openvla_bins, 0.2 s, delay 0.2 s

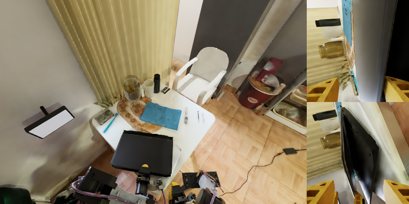R 104 455 695, -20 -53 82, -12 85 52, 49. L -43 375 724, 13 -52 84, -5 85 53, 46. Camera 888, 0 -63 -78

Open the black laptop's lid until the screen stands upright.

128 128 128 128 128 128 138 132 129 132 128 133 131 126
